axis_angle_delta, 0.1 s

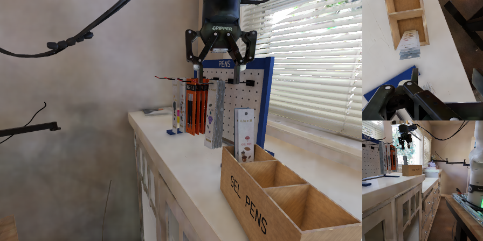R 504 -211 239, -11 -10 -99, -73 68 1, 71. Camera 163 -463 272, 66 70 -27, 73 -68 0

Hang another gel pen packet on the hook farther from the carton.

position: 1.2 -4.7 -1.6; rotation: -0.31 0.09 0.95 7.8; gripper: 7.0
